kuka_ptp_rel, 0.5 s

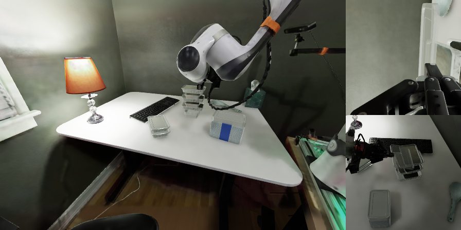R joints -23 10 28 -131 -83 103 49, 525 -190 271, 12 -94 -33, -5 33 -94, 2. Camera 323 506 414, 43 -78 -45, -87 -48 0

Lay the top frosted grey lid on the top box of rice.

PTP_REL {A1 -2.88, A2 0.87, A3 -2.20, A4 6.06, A5 0.42, A6 6.34, A7 -6.95}
GRIP(0.0)
